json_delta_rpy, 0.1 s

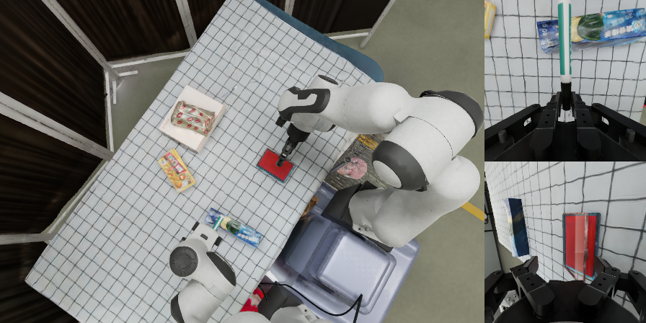R 356 -212 66, -7 70 -71, 3 -71 -71, 85. L 399 204 132, 0 0 -100, -100 -7 0, 15. Camera 334 45 1283, 11 -13 -99, -81 -59 -1

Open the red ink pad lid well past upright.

{"left": {"grip": 0.00}}
